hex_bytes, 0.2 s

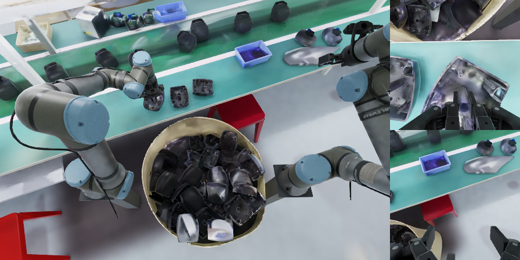R 541 673 614, 0 88 47, 100 0 1, 88. L -223 1011 677, -1 100 0, -94 -1 -35, 18. Camera 1098, 0 90 43, 100 0 0

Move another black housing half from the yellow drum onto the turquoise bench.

8008008008008008000008027FE83E800800800FF4
